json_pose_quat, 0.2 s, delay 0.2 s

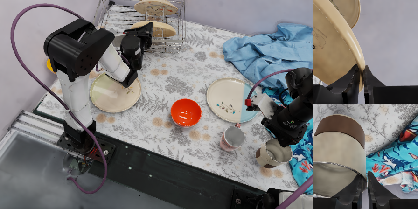R 192 -288 117, -4 0 -100, 94 -34 -4, 5. L 474 245 173, 96 26 7, -7 -1 100, 5. Camera -124 1 697, 46 16 -87, 34 -94 0
{"right": {"position": [0.192, -0.288, 0.117], "rotation": [0.013, -0.817, -0.576, 0.016], "gripper": 0.005}, "left": {"position": [0.474, 0.245, 0.173], "rotation": [0.447, 0.410, 0.545, 0.578], "gripper": 0.005}}

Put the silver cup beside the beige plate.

{"right": {"position": [0.188, -0.289, 0.126], "rotation": [0.013, -0.817, -0.576, 0.015], "gripper": 0.000}, "left": {"position": [0.470, 0.244, 0.164], "rotation": [0.434, 0.408, 0.555, 0.581], "gripper": 0.038}}
